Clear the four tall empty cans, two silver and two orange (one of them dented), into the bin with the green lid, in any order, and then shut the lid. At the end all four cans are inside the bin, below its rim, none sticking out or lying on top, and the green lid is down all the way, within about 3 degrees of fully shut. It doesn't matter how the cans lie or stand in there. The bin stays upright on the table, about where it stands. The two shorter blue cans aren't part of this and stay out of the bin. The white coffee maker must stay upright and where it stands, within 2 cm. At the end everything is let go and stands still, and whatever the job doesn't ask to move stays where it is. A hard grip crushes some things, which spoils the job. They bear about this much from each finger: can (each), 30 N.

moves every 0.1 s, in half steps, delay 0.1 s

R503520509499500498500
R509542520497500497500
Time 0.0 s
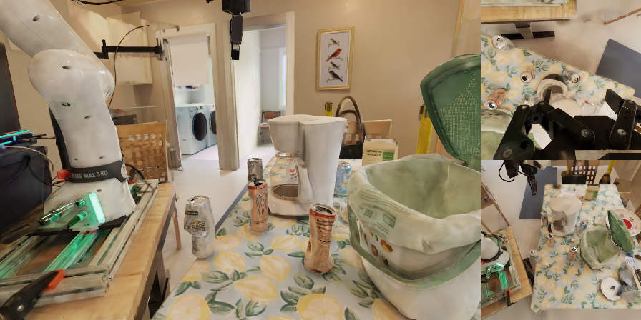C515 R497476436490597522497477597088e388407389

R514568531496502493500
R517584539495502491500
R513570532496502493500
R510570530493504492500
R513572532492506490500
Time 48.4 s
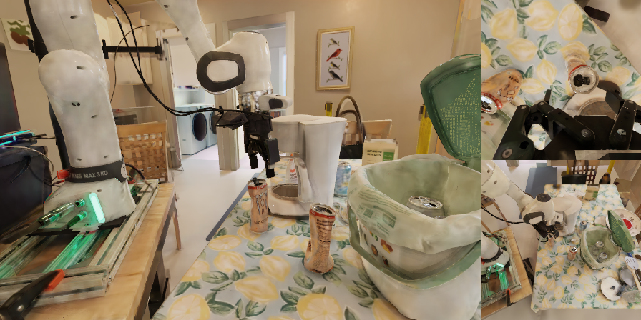C515 R511554405506600503461499592088e427406394

R479508513500506500500
R481508513498506501500
R484506509498506501500
R487502506498506501500
R491502503498506501500
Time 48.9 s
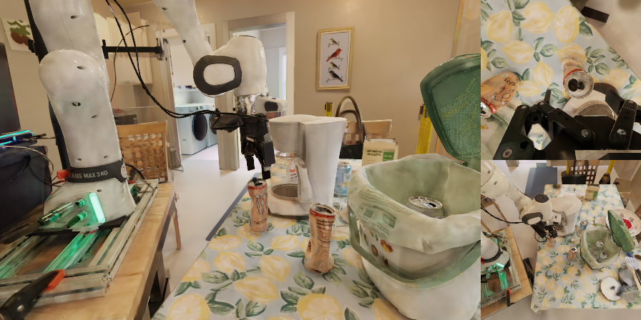C515 R509555407506600503461499592088e427406394

R492500503498506501500
R492500503498506501500
R492500503498506501500
R492500503
R496498499
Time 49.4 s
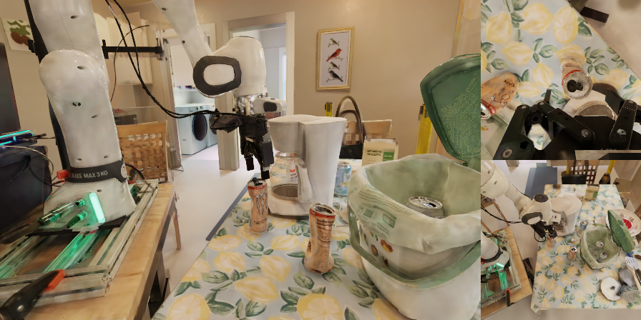C515 R509555408506600503462500593088e427406394

R497498499
R499496496
R499496496
R499496498
hold
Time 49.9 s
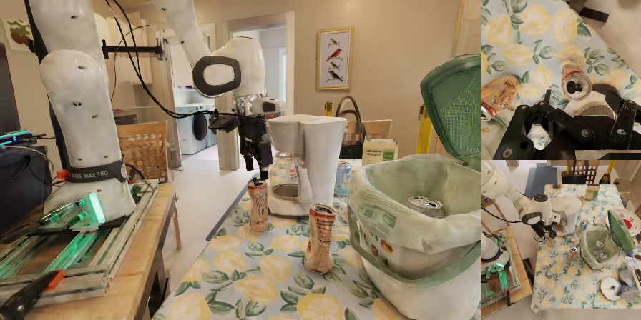C515 R508555408506600502464500593088e427406394

hold
hold
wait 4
R498520501
R496540501
R498548501
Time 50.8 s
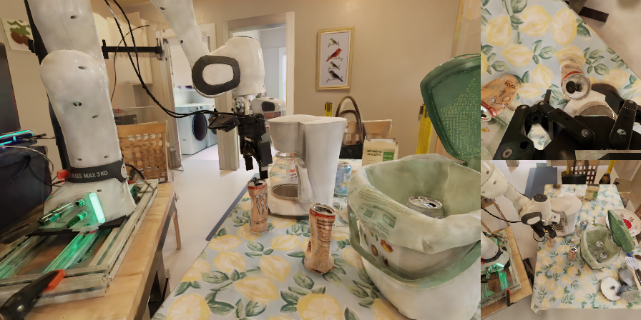C515 R508555408506600502464500593088e427406394

R502554499
R506548500
R508540499
R509530501500498500480
R511520503501498497480
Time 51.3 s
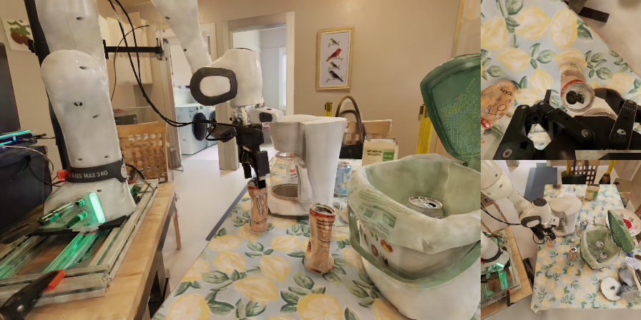C515 R506562407506600502465500594087e432408397

R512514504501496497484
R510512505500496500494
R509512503
R509510503
R509510503
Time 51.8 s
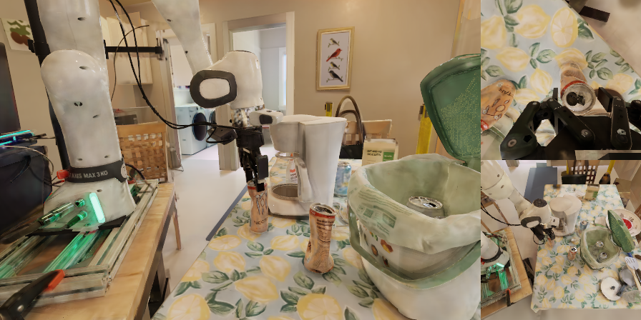C515 R506563408506600502464500593069e434408398

R509508501
R508506497
R505502496
R503500495
R499498498502502499490
